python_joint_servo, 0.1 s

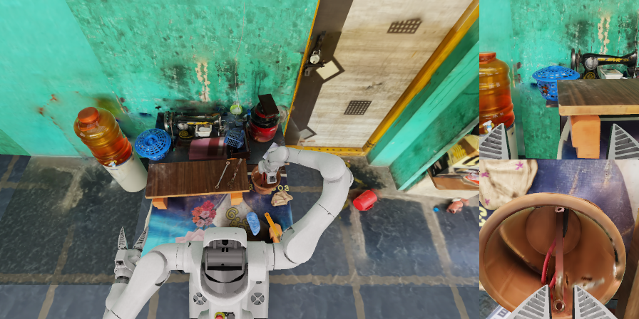R joints 72 -40 -147 -105 -31 23 32, 545 -202 172, 30 5 -95, -12 99 1, 24. L joints 139 31 -18 -106 -44 -53 -9, 203 467 197, 98 3 -21, 3 -100 0, 108. Camera -163 -19 1507, 51 -3 -86, -1 -100 3
right.servo_j([1.255, -0.704, -2.568, -1.840, -0.533, 0.404, 0.565])
right.gripper.move(0.024)
left.servo_j([2.430, 0.535, -0.321, -1.856, -0.768, -0.925, -0.160])
left.gripper.move(0.108)

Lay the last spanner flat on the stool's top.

right.servo_j([1.176, -0.677, -2.568, -1.793, -0.567, 0.359, 0.534])
right.gripper.move(0.025)
left.gripper.move(0.110)
